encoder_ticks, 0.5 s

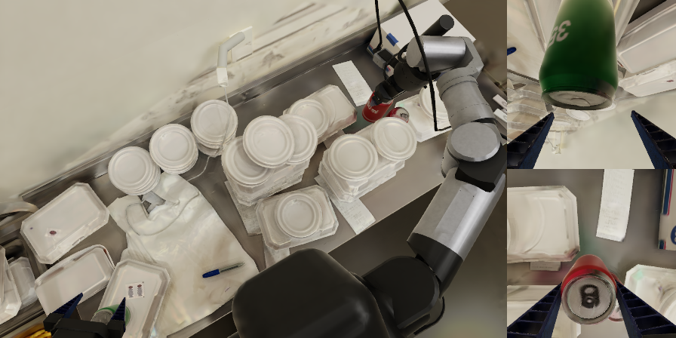R joints -76 -85 80 -42 -117 71 -118, 418 -594 170, 27 1 -96, 4 -100 0, 66. L joints 21 46 48 -134 92 82 -62, 293 335 208, 54 -38 -75, 58 82 0, 102. Camera 140 10 1059, 29 -16 -94, -49 -87 0
1182,1077,2960,1565,720,2859,701,66,2292,2577,2598,529,3095,2980,1339,102

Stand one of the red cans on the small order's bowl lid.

1149,1065,2959,1566,733,2888,708,54,2275,2599,2590,536,3102,2984,1330,103
